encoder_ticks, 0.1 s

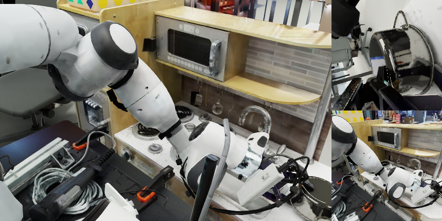R joints 20 100 -41 -81 62 201 -66, 657 -336 45, 50 -69 -52, -30 42 -85, 73. Camera -10 -490 650, 60 62 -51, 72 -70 0
2277,3184,1578,1126,2749,4334,1300,73

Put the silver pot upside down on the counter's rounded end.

2278,3184,1578,1126,2749,4334,1300,86
